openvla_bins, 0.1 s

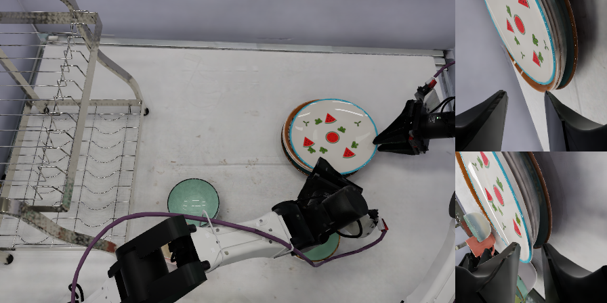R 361 -22 940, -71 4 70, 60 55 58, 25. L 200 42 869, 42 -43 80, -28 77 57, 40. Camera 908, 1 -43 -90

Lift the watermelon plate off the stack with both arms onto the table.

128 128 128 128 128 128 72 128 128 128 128 128 128 111
